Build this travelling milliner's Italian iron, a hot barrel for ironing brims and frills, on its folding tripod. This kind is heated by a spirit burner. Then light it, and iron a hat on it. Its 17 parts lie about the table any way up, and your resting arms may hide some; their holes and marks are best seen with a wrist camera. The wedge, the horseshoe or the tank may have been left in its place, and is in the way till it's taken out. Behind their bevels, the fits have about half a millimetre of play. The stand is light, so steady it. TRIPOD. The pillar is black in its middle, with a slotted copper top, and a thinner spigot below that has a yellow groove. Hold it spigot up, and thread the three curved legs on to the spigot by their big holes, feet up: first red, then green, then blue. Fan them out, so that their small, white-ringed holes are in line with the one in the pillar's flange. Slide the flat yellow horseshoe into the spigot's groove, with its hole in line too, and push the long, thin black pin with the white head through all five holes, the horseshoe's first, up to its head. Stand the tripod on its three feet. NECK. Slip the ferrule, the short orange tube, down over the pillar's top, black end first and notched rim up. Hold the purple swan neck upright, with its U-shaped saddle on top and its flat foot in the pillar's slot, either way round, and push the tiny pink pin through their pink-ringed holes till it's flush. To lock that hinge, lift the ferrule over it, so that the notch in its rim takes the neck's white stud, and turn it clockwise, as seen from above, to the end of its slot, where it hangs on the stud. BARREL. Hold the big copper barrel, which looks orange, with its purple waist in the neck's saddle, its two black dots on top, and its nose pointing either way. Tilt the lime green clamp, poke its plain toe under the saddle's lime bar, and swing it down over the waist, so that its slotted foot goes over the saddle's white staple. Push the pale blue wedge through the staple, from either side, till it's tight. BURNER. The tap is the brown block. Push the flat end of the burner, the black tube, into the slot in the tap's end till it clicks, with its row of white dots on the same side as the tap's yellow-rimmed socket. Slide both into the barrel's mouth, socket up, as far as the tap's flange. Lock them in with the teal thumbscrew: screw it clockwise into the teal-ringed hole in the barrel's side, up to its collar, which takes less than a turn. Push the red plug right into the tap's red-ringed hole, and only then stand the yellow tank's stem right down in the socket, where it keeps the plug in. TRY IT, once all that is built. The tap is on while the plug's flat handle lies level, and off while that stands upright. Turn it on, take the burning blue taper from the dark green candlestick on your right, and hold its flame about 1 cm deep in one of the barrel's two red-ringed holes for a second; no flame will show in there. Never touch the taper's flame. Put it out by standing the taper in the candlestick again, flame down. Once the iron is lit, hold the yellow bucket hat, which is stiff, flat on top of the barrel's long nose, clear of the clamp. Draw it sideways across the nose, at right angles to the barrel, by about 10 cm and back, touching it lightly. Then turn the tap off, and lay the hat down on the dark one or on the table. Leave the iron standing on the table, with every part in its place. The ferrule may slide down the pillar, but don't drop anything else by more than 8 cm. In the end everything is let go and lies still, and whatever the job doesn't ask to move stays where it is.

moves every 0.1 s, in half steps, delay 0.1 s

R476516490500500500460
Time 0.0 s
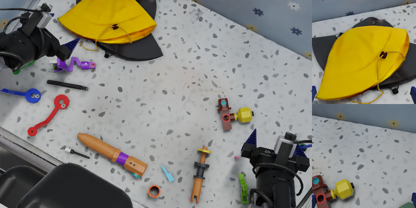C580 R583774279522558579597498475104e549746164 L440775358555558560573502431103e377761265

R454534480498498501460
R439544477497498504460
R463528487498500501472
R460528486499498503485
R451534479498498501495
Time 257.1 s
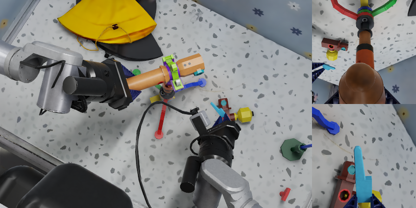C580 R554795297519565574575442531015e572714203 L491756309544589515469500595040e397713315

R525438548531488485490
R520436544529486486490
R514434538528484484490
R510436534527482483490
R500440528527482483490
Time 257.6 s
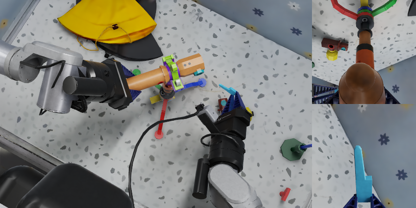C580 R558778310515538591561424522015e572714198 L491756309544589515469500595040e397713315

R496440525527482483490
R486444520522480483490
R484446516520480479490
R475450512519478478490
R468456509518478479490
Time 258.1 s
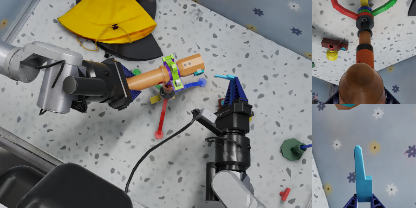C580 R554761316500515599542410513015e572716194 L491756309544589515469500595040e397713315

R464464505517478477490
R457468501517476477490
R456478500512478480490
R462486498508482482490
R467488498507486484490
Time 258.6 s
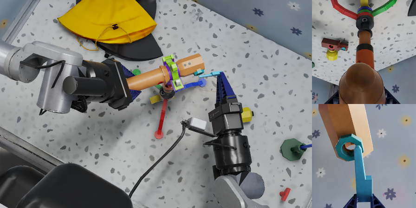C580 R543753316481503598520402507015e572716193 L491756309544589515469500595040e397713315

R483494498504492491490
R484496500503494494490
R481496499502492492490
R481494499502492492490
R488494500503494494490e498506497
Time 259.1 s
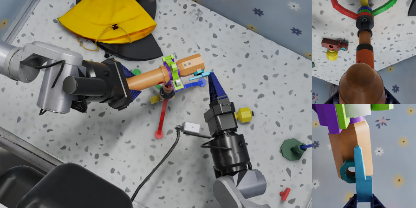C580 R536751316472501596510401504015e572716194 L491756309544589515469500595040e397713315

R488496500503494494490e498508497
R488498500503496496490
R488496500503496496490
R487496498502494495490
R493498499
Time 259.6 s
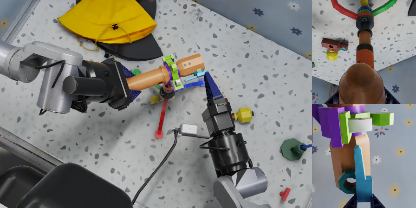C580 R533750316467501594505400503015e572717193 L491756309544589515469500595040e397713315

hold
hold
hold
R496500497500502500490
R491502496501504502490 L500498500
R487502493501504502490 L500496500
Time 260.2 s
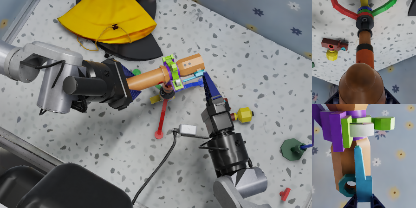C580 R533750315468501595504400503015e572716193 L491756309544589515469500595040e397713315

R491500496
R495498498
hold
hold
hold
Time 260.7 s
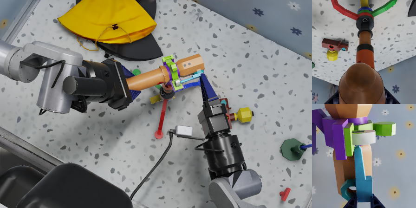C580 R531751315469501595505400503015e572718193 L491756309544589515469500595040e397713315

R495498498
R489498497
R488500495
R488500495
R488500495
R486500496
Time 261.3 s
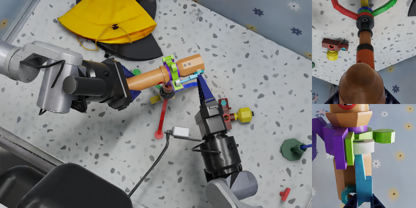C580 R529750314469501595505400502015e572718193 L491756309544589515469500595040e397712315

R486502496
R485502494
R487502493
R488502495
R488502495
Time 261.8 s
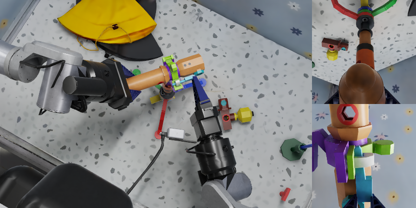C580 R526750313469501595505400502015e572719193 L491756309544589515469500595040e397712315

R485502494
R485500494
R485500494
R488500495
R485500494
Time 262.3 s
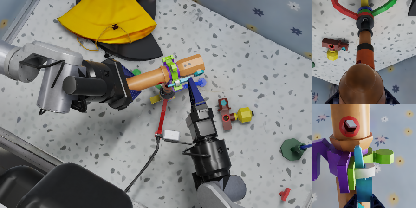C580 R523750312469501595504400502015e572719193 L491756309544589515469500595040e397712315

R483500494
R481500495
R481500495
R484500495
R484500495
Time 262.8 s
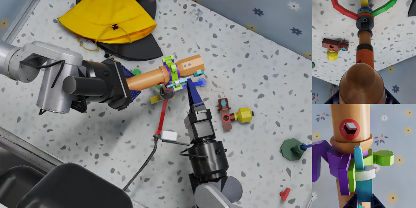C580 R523750312471501596504400502015e571720193 L490756309544589515469500595040e397712315

R484500495
R485500497
R485500497
R485500497
R485500497
R485500497501498502514 L503500501501500497522
R485500497501498502512 L503500501501500497522
R487500498500498500509 L499502498500500500518
L494506497
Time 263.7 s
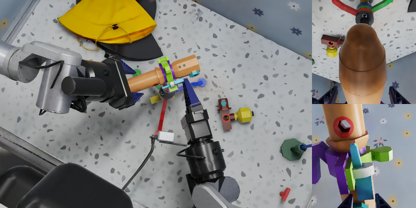C580 R520750311470500595505400502026e571721193 L491755310545588516469499595059e397712315

L496506497
L499504498
hold
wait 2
R510502474498502501500 L486474496
R523506448497502502500 L474448490
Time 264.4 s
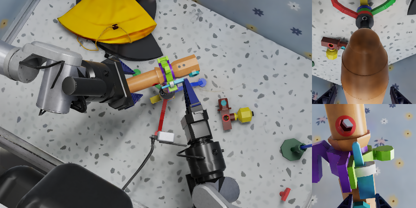C580 R521750310470500595504400502026e571720192 L490755309544589515469500595060e396712315

R528512436495504503500 L471430493
R518508458 L482452496
R525522475487512510512 L479466516494488497480
R542534476478520515512 L468470529483478498480
R544538475476522514507 L474490547478472498489
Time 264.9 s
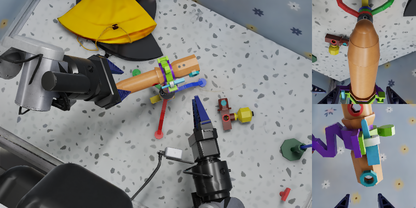C580 R528754300477507597510401509034e572714184 L483744309544589513464504593047e391706314

R543538478476524514500 L482512554477468497500
R539538483477524515500 L484522553476468498500
R538536486477522515500 L483522551476468498500
R536534487476522514500 L481524548476466498500
R534534488477522513500 L479524544476468498500
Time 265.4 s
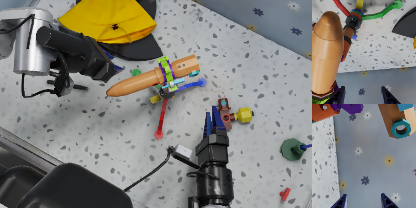C580 R540765294496528596528408528038e573710182 L478747321542590507440523577041e385707312

R529534490478522515500 L480526541476468498500
R529536490476524514500 L479526540477468499500
R526534492477522513500 L476528534477468499500
R525532495478522515500 L475530533477468497500
R525536495476522514500 L474532531477468497500e485524490
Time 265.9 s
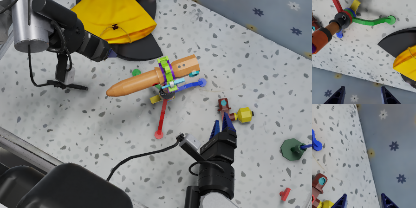C580 R548776291511550586547421540038e573708187 L473755331543590499422537550041e382710310

R524532498477522513500 L473532529476468498500e488522491
R525532500479524512500 L474534524476470498500
R523534501477524513500 L472534523476468498500
R522534502477522513500 L470534519476468498500
R523530503479522512500 L470534519478468498500
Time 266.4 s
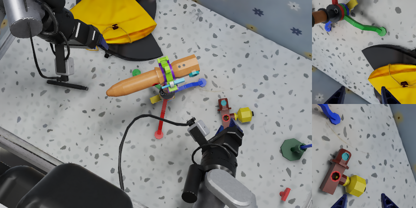C580 R554786289520570568566439544038e573708196 L466764337546589492413546517041e377715308

R520534503477524513500 L469536518478468498500
R518534504477524513500 L467538514476468498500
R517532506477524513500 L464540513476468498500
R519534505477524513500 L464540513477468499500
R516534507477524513500 L464540509477468499500
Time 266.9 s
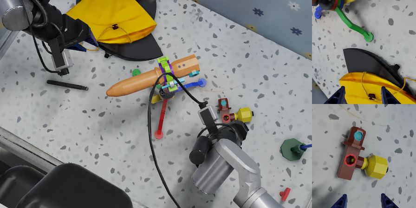C580 R558797288522586545582458539038e571710208 L458774340550585487414548481041e373717304

R513536507477524513500 L462544505477468499500
R509534508477524513500 L456548507478468501500
R508536507476526514500 L458546503477470499500
R506536510476526514500 L459546500477468499500
R506536510477524513500 L458550499477468499500e489488492
